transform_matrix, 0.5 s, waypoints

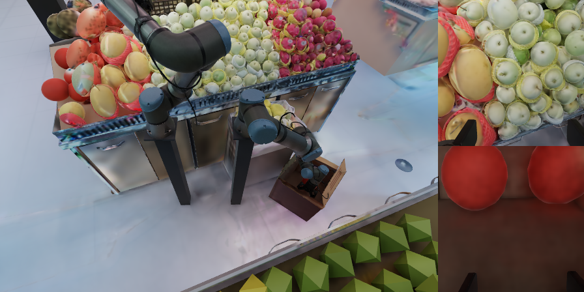R -89 -766 311, -24 23 -94, -62 -78 -3, 87. L 367 296 1469, 47 1 -88, 1 -100 0, 88. Camera -745 -70 1891, 59 -1 -80, -1 -100 0
right matrix: 0.747 -0.620 -0.242 -0.089 -0.577 -0.784 0.228 -0.766 -0.331 -0.031 -0.943 0.311; gripper: 0.087
left matrix: 0.881 0.014 0.472 0.367 0.012 -1.000 0.008 0.296 0.472 -0.002 -0.881 1.469; gripper: 0.088

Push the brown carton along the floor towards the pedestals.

right matrix: 0.727 -0.621 -0.294 -0.101 -0.576 -0.784 0.231 -0.772 -0.374 0.001 -0.928 0.315; gripper: 0.088
